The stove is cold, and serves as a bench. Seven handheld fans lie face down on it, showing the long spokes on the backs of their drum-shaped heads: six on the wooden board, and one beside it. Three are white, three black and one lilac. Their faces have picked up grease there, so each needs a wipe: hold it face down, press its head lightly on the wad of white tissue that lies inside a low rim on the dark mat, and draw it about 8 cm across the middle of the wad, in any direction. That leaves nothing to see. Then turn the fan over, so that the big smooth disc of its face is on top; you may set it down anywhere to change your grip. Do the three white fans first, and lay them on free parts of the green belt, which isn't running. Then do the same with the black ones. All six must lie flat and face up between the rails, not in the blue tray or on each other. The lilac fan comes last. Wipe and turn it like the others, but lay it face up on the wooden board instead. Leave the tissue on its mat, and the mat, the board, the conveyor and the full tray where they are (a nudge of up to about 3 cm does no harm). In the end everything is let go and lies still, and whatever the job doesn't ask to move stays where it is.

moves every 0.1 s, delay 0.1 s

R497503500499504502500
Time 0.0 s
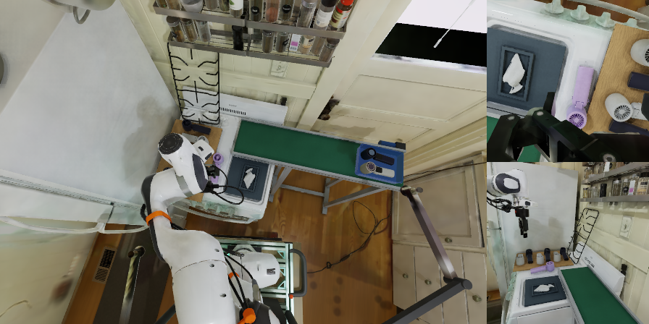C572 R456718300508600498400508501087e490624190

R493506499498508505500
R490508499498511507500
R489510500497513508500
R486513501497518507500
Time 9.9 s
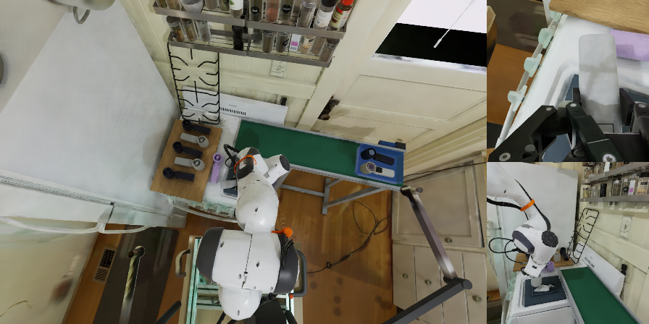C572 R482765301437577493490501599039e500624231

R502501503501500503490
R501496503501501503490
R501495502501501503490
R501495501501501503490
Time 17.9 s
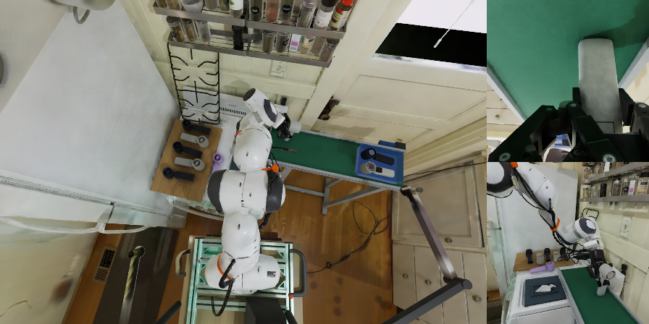C572 R561754366564575484522502598039e499648272

R501491500500501495490
R499497499500501497490
R498503498
R500507498
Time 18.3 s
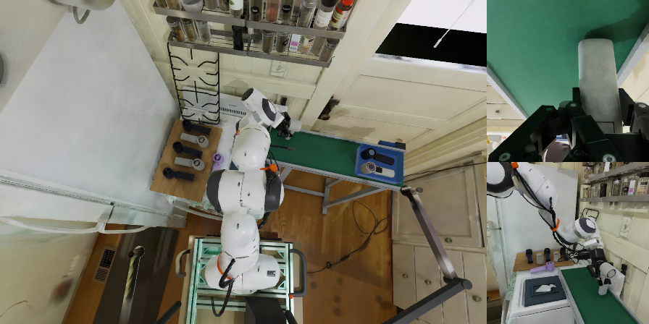C572 R561752367567573484523500597039e498648272

R501508498
R501508499
R500508500
R500508500
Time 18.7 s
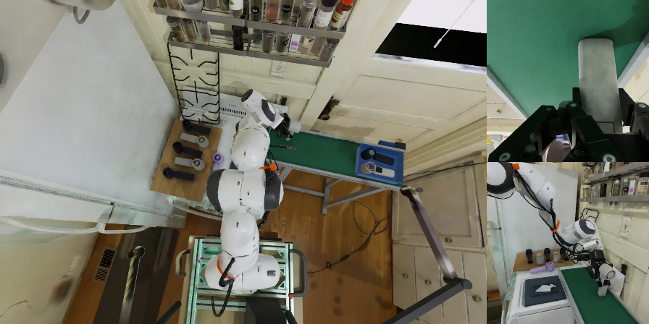C572 R561754366567572484523500597039e497649273

R500508500
R500508500
R500508500
R500508500
R500508500
R500508500
R500508500
R498504500499500495490
R495501501498500490490
R496501501498500491490
R497501500498500494490
hold
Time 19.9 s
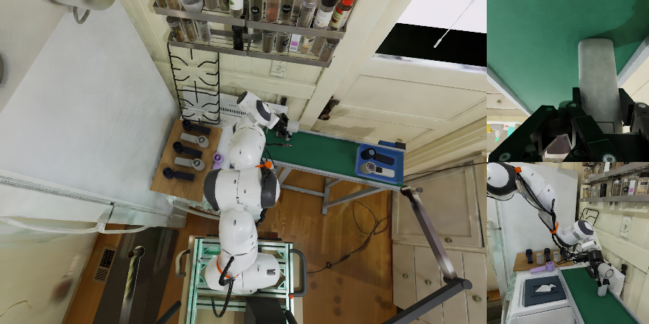C572 R560754367573567483523500597039e496650274

hold
hold
hold
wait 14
R500501500500500500526
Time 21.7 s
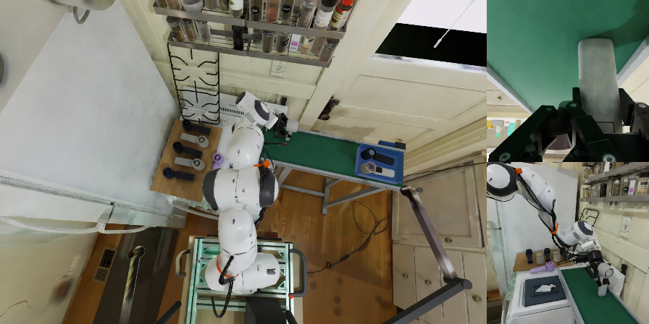C572 R560754367574565482523500597039e495651275

R500500500500500500526
R500500500500500500536
R500498500500500500528
R492472503501500502530
